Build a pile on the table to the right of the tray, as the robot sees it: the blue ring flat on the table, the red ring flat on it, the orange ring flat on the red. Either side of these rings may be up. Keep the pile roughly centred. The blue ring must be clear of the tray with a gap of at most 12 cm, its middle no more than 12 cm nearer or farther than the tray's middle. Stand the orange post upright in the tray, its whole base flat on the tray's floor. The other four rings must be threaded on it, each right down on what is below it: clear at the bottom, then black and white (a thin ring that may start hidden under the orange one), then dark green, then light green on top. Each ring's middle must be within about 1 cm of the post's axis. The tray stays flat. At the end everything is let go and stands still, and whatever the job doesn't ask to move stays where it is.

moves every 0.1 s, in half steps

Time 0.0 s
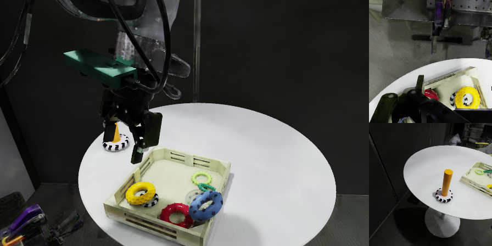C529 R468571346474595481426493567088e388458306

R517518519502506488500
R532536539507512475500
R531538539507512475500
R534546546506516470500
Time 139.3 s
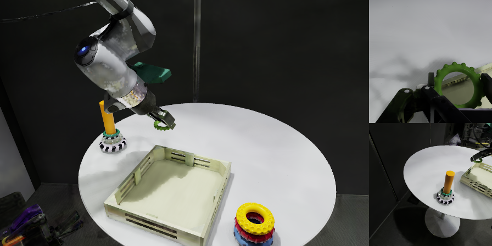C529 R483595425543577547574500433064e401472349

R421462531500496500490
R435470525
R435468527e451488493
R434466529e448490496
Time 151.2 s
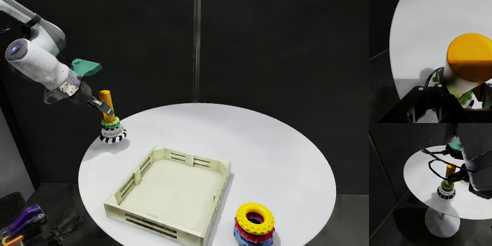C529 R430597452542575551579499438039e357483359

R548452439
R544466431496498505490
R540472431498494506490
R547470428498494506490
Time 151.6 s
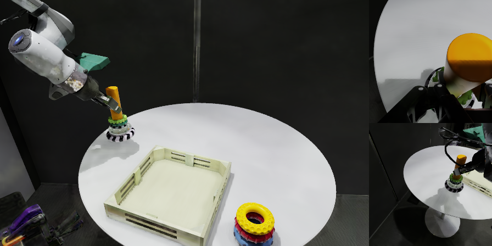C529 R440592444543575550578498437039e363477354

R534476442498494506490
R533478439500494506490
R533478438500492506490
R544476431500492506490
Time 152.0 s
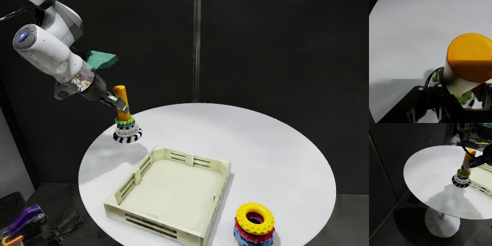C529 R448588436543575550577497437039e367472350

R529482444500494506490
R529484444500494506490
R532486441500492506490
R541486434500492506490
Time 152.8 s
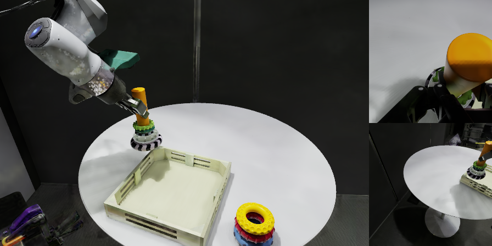C529 R467584418544575549577497436039e378465340

R527508450501492509490
R531512450502492507490
R547516441501494504490
R556524433501494504490
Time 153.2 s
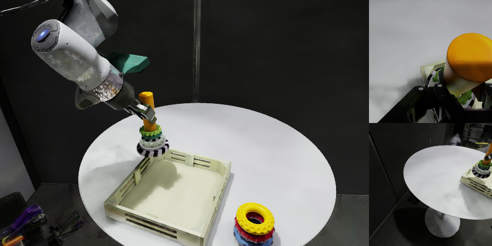C529 R474584410543576550578497437039e384464336

R559530430501494504490e540496485
R559534432500494506490
R546554444500494506490
R530566458499496504490
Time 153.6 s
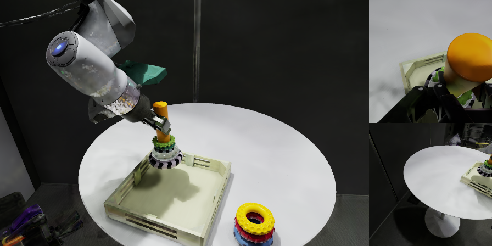C529 R484588401541575552578500438039e387464337

R518574468
R510574474493498502490
R504570482493500502490
R500562487493500502490
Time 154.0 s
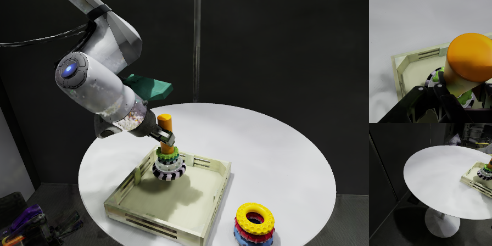C529 R486597399540575552580500440039e386468346

R500552489
R499542491
R501536492
R502530494
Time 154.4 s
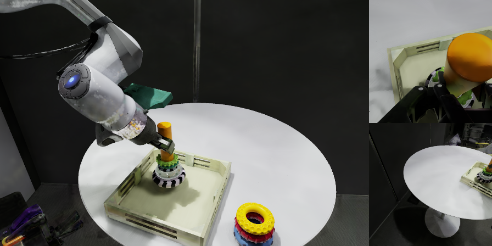C529 R486602398540576551580498440039e384472353

R502528494
R501528496
R501522496
R503516497
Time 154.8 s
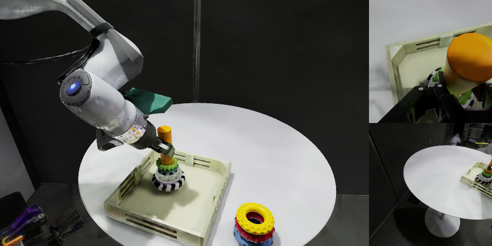C529 R486605398540576551580499440039e383474356

R503510497
R503506499
R501506498
R501506498
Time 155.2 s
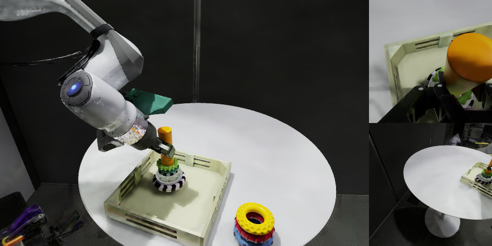C529 R486605398540576551580498440039e383475357

R501506498
R501504498
hold
hold
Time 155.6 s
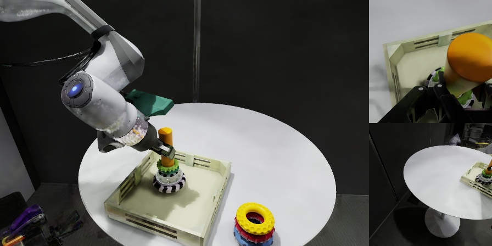C529 R486606397540577551580499440039e383475357

hold
hold
hold
hold
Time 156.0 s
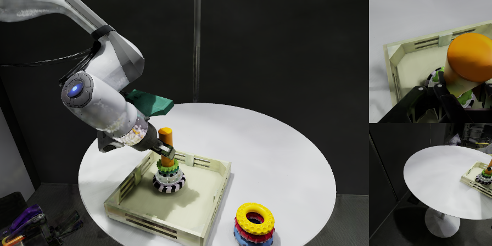C529 R486606397540577551579499439039e383475357

hold
R498500499500500500526
R498498499500500500526
R498498499500500500526
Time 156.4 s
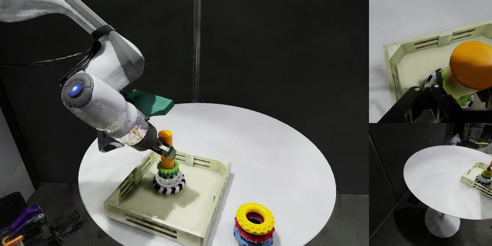C529 R486606398540576551579499439050e383475357

R498498499500500500519
R499500497500500500511
R497500497
R485470482
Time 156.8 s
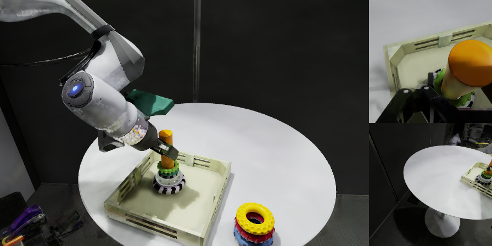C529 R487606398540576551579499439065e383475356

R474442467
R459416453
R452402457502498501500
R440436459504494508500
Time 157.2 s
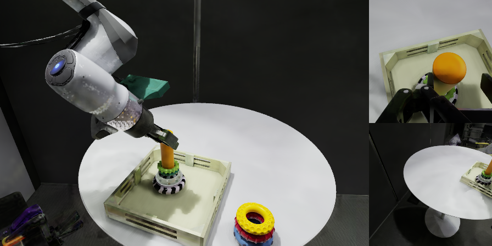C529 R488591393547574548577493436065e383468344

R434470459503492514500e667438250
R433494463501490520500e668466272
R433472461502490518500e631484280
R458448481507490511500e587492319
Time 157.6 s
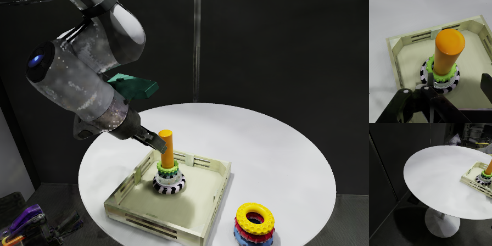C529 R479592386542578546577496436065e397461321

R479432494509490503500e549496358
R491438501508492501500
R490460503504492499500
R487482502500494500500
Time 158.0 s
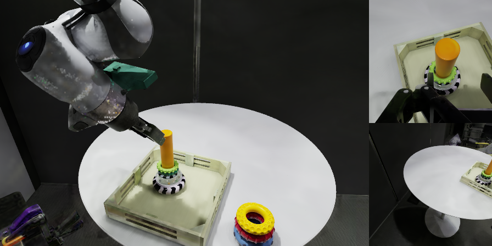C529 R479584386541576551578500437065e402460307

R487492502496494499500
R488498498496494501500
R493498495
R497498497
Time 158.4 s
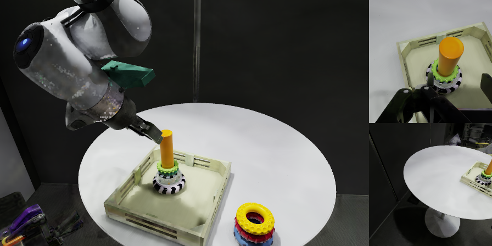C529 R478584386540577551579499439065e402460306

hold
hold
hold
hold
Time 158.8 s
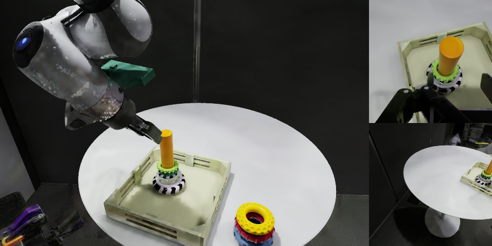C529 R477584386539577551579500439065e403460305

hold
hold
hold
hold
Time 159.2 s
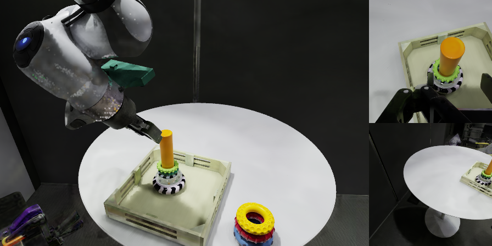C529 R477584386539576551580500439065e403461305

hold
hold
hold
hold
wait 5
